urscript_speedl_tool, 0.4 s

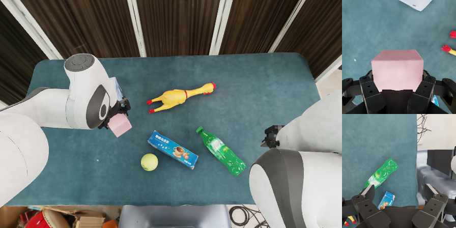R 237 560 121, -1 100 1, -5 1 -100, 85. L -224 712 312, 0 100 -2, 79 1 61, 65. Camera 866, -3 90 43, 100 3 0

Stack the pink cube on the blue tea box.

speedl(in_tool([0.000, 0.000, 0.000, 0.00, 0.00, 0.00]), a=5) # right
rq_move(0) # right
speedl(in_tool([-0.101, 0.063, 0.006, 0.00, 0.00, -0.19]), a=5) # left
rq_move(180) # left
